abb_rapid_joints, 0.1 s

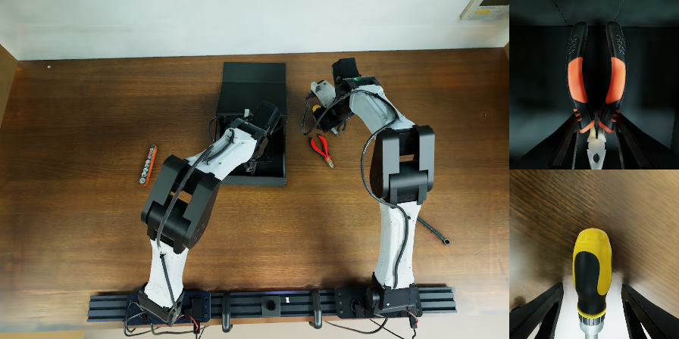R joints 6 138 107 -47 -6 -26, 506 -182 15, 20 13 -97, 54 -84 0, 57. L joints -31 123 85 -37 -8 -27, 401 38 28, 27 -1 -96, -4 -100 0, 38. Camera 23 35 914, 35 0 -94, -3 -100 -1
T_ROB_R: MoveAbsJ [5.9,137.6,106.9,-47.2,-6.2,-25.9], vmax, fine, tool0;
T_ROB_R: g_MoveTo 57.1;
T_ROB_L: MoveAbsJ [-30.9,122.9,84.7,-37.3,-7.7,-27.5], vmax, fine, tool0;
T_ROB_L: g_MoveTo 38.2;

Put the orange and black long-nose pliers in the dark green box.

T_ROB_R: g_MoveTo 56.7;
T_ROB_L: MoveAbsJ [-30.5,123.9,85.3,-38.1,-6.9,-27.2], vmax, fine, tool0;
T_ROB_L: g_MoveTo 0.0;
